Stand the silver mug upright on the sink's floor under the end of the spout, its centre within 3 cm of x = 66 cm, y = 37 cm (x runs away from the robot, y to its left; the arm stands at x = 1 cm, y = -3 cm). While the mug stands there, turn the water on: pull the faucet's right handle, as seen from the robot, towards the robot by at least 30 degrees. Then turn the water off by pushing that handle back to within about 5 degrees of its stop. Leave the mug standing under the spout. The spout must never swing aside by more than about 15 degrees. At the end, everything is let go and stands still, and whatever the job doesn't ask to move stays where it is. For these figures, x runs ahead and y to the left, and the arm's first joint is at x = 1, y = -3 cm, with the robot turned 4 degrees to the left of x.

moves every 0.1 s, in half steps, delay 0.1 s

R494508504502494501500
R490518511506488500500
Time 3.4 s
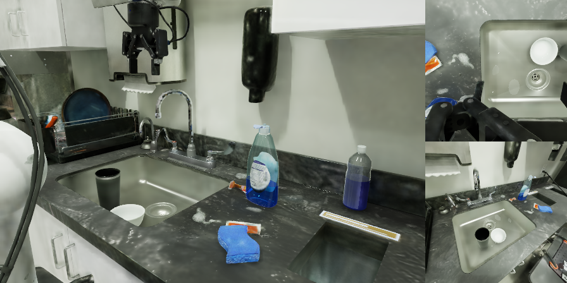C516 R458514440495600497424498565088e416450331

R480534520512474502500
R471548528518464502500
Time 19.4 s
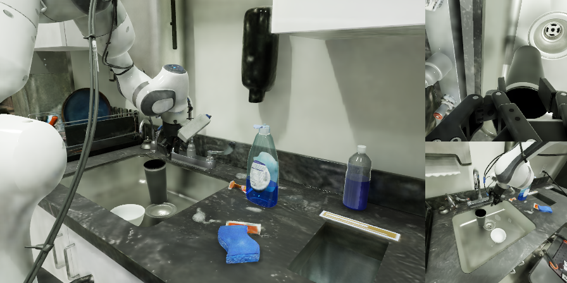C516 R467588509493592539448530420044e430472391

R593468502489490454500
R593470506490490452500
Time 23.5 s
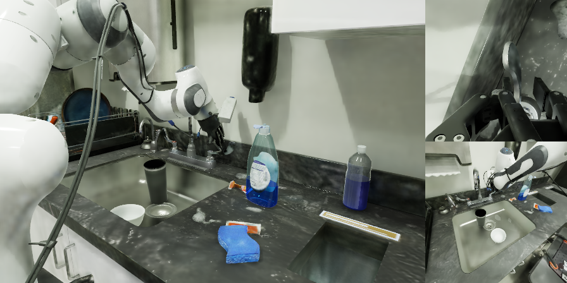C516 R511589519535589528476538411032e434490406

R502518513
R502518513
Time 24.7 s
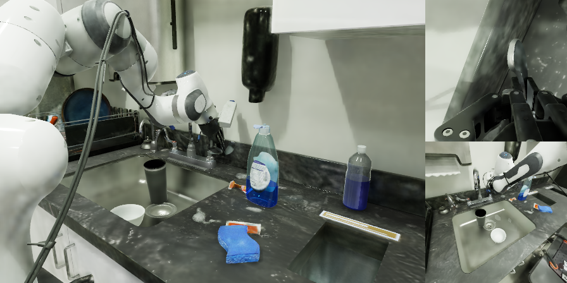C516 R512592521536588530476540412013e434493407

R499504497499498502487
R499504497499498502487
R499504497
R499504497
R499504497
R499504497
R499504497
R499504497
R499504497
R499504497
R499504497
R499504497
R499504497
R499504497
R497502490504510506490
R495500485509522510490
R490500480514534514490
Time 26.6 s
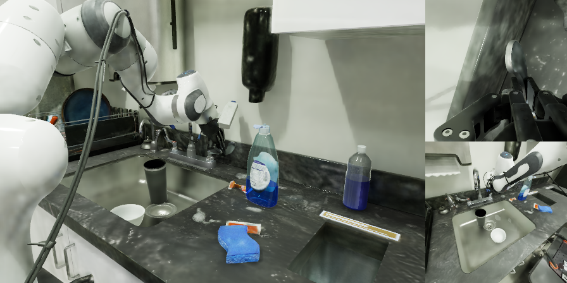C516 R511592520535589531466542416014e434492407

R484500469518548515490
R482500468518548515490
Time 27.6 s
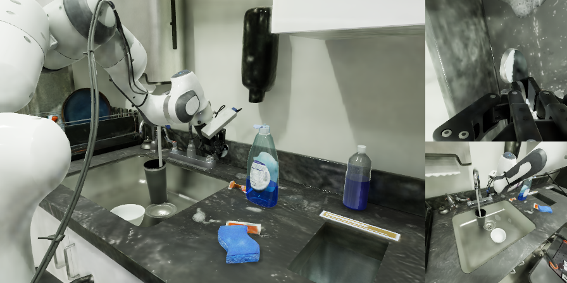C516 R507592515535588530428547449016e427489406

R478500479515532512490
R483500483510524508490
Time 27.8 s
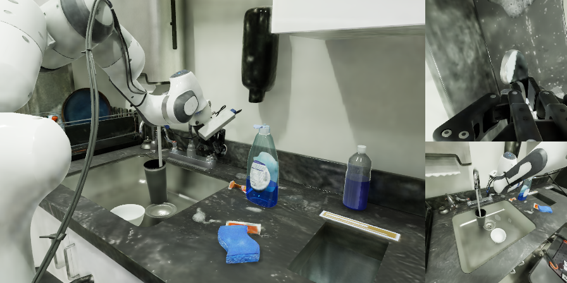C516 R506591514535588531423546455015e426489406

R486500485506516506490
R490500486505512504490
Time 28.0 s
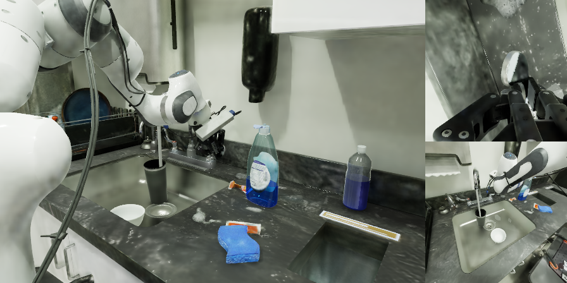C516 R506591514535588530422546458015e425488406

R490500488505510504490
R490500488505508504490
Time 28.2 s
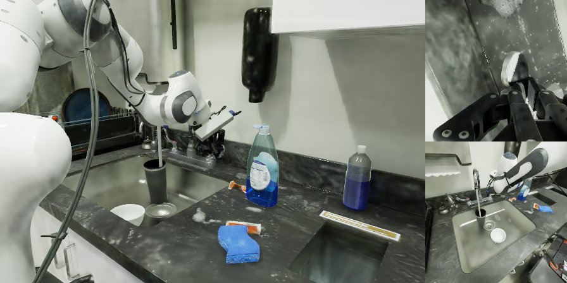C516 R506592514535588530421546459015e425488406

R491500488503508503490
R491500488503508503490
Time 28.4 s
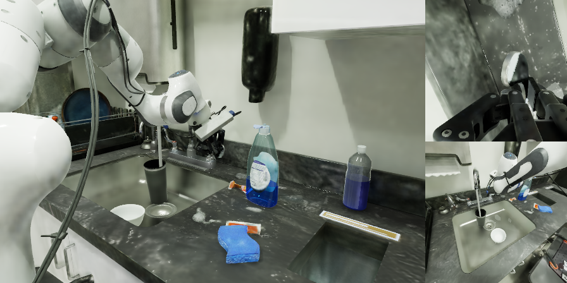C516 R506592514535588531421546459015e425488405

R491500488503508503490
R497500490500498500490
R501500492495486496490
R506500496490476492490
R511500500487468489490
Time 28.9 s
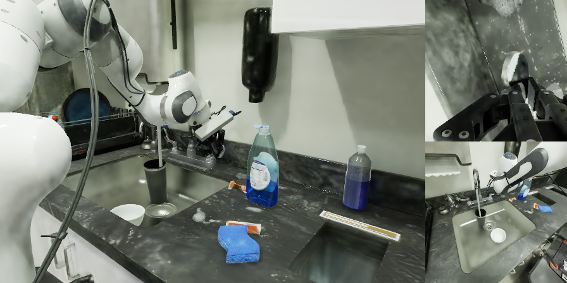C516 R506592514535588531423546456015e426488405

R516500504486464486490
R519500507484462486490
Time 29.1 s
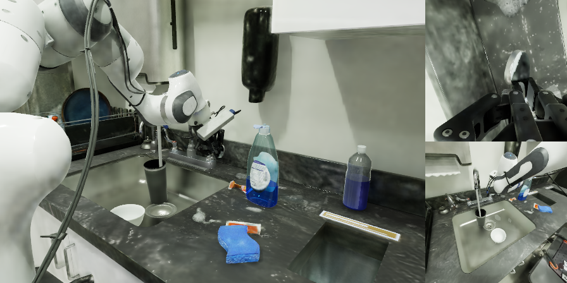C516 R506592514535589531427546450014e426488405

R522500510484458486490
R525498513483458483490
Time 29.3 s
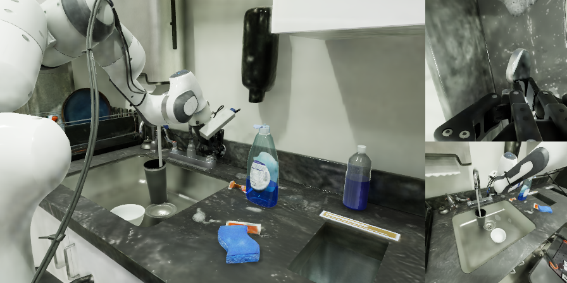C516 R506592515534589531433546442013e428488405

R526498516483458483490
R526498518483458483490
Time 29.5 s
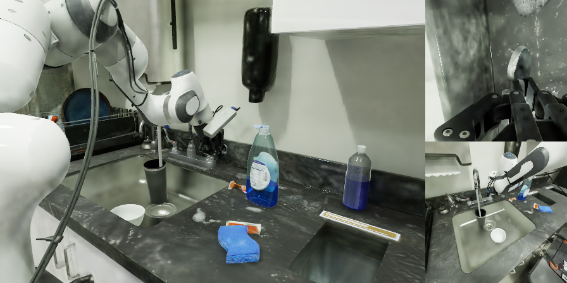C516 R507592515534589531439546435013e430488405

R527498520483456481490
R526498522481454481490
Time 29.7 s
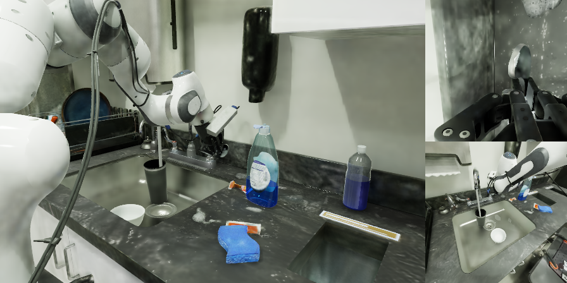C516 R508592516533589531446545429013e431489405

R524498523480454480490
R521498525480454480490
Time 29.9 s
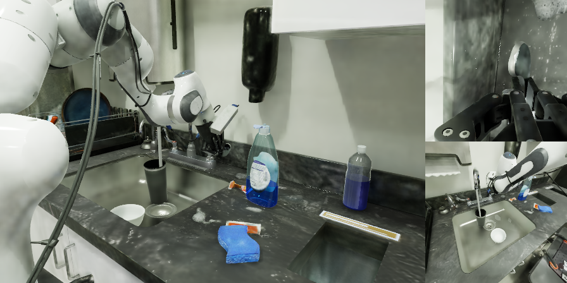C516 R509592517533589531455544423013e433489405

R519498524480454480490
R518498526480454480490
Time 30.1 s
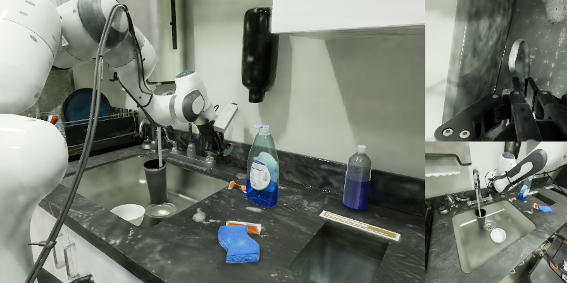C516 R510592518534589531463543417012e434490406

R516496527480454480490
R514498526480452480490
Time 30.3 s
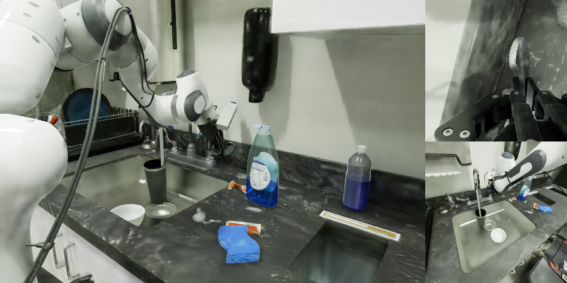C516 R510592520534589531473541413012e436491406

R512496521485462484490
R510496514488474487490
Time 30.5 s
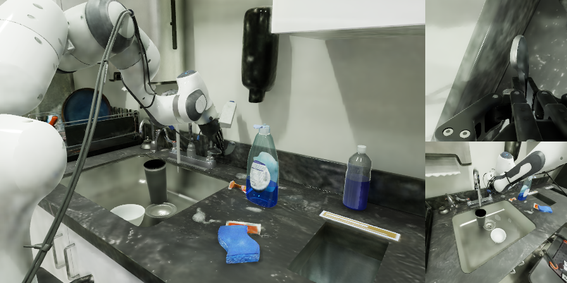C516 R511592521534589531482539410012e437492406

R507496509491484490490
R508496507492488493490
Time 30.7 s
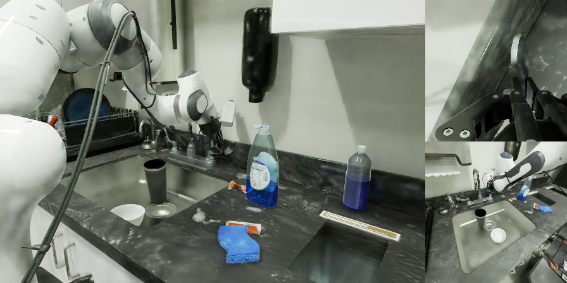C516 R511592521534589531484538409012e437492406

R506496506494488494490
R506496506494490494490
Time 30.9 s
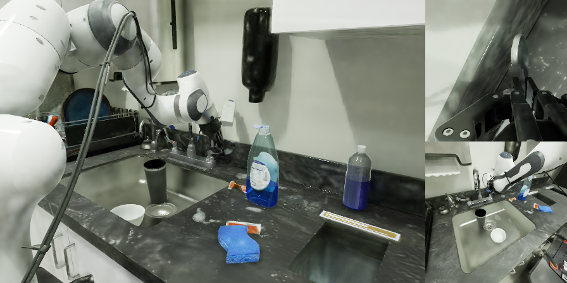C516 R511592521534589531485537408012e437492406

R506496506496490492490
R506496506498492495490
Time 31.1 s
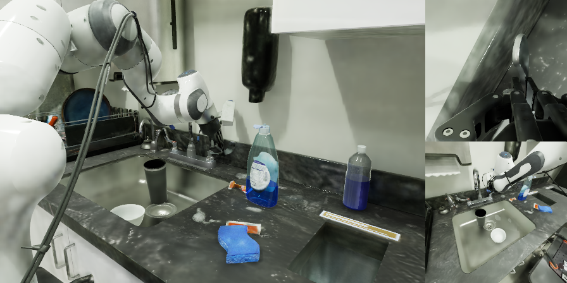C516 R511592521534589530486536408012e438492406

R506496506498492495490
R506496506498494495490
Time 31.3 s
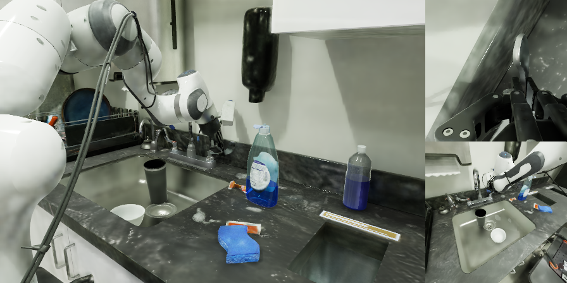C516 R511592521534589530487536408012e438492406

R506496502503506499521
R504496495508518503521
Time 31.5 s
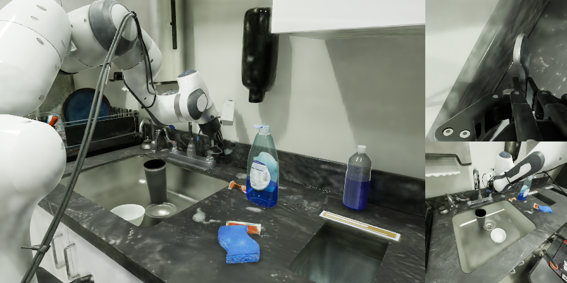C516 R511592521534589530487536408012e438492406

R503480491508518503520
R503466486508516503512
